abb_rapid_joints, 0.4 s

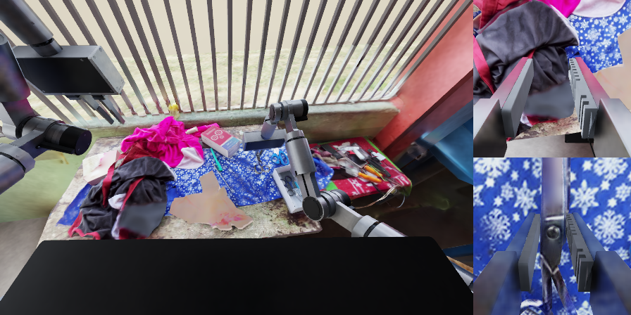R joints 152 -115 -83 -52 -21 98 3, 623 -103 38, 29 3 -96, 13 -99 0, 17. L joints -166 -84 117 -102 -64 150 -67, 501 331 337, 15 0 -99, 0 -100 0, 23. Torso joints 648. Base. Head 0 52. Camera 145 0 611, 62 0 -78, -1 -100 0
T_ROB_R: MoveAbsJ [151.6,-115.5,-83.0,-52.5,-21.2,97.5,3.5], vmax, fine, tool0;
T_ROB_R: g_MoveTo 16.7;
T_ROB_L: MoveAbsJ [-165.8,-84.1,116.5,-101.6,-64.4,150.4,-66.8], vmax, fine, tool0;
T_ROB_L: g_MoveTo 23.2;
Set_torso [647.9];
Set_base [0.0,0.0,0.0];
Set_head [0.0,51.6];

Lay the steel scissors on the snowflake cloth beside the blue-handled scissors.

T_ROB_R: MoveAbsJ [154.6,-113.6,-76.3,-46.1,-24.2,92.4,0.8], vmax, fine, tool0;
T_ROB_R: g_MoveTo 0.0;
T_ROB_L: g_MoveTo 22.1;
Set_base [-0.1,0.0,0.0];
